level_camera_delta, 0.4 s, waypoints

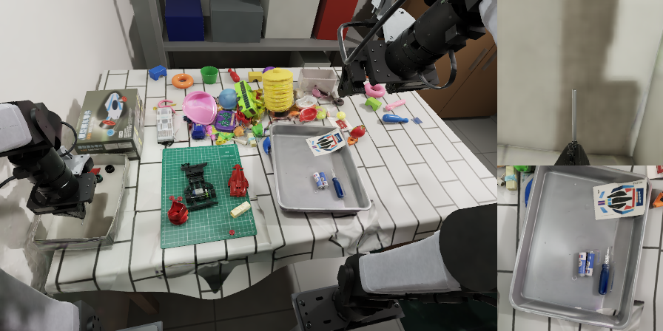R 229 256 402, -8 88 48, 98 -1 19, 94. L -315 515 274, 0 100 -1, 98 0 21, 1. Camera 578, 6 77 64, 100 -7 0

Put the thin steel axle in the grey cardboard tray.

R500500500 L501535504503508500499
